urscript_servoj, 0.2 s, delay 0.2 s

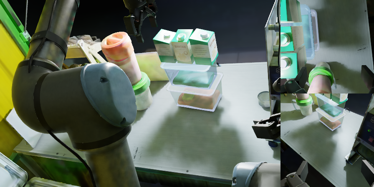R joints -83 -55 -136 -33 118 -25, 378 -168 357, 57 54 -62, 68 -73 0, 88. L joints -75 -111 -52 -106 90 112, 645 240 422, 0 0 -100, -99 14 0, 88. Camera -100 -229 866, 62 50 -60, 39 -86 -32
servoj([-1.4539, -0.9625, -2.3779, -0.5699, 2.0623, -0.4338]) # right
rq_move(0) # right
servoj([-1.3088, -1.9455, -0.9121, -1.8515, 1.5701, 1.9559]) # left
rq_move(0) # left

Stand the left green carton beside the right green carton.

rq_move(1) # right
servoj([-1.3059, -1.9330, -0.9298, -1.8494, 1.5700, 1.9592]) # left
rq_move(1) # left
